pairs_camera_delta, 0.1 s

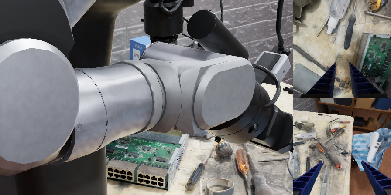R 211 73 711, 56 26 78, 75 24 -62, 103. L 44 -9 1087, 8 91 41, -18 42 -89, 34. Camera 544, 0 -91 -42

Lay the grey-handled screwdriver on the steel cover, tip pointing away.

L: position x=+45 y=+23 z=-19 rotation rx=-0.1 ry=+6.5 rz=+3.1
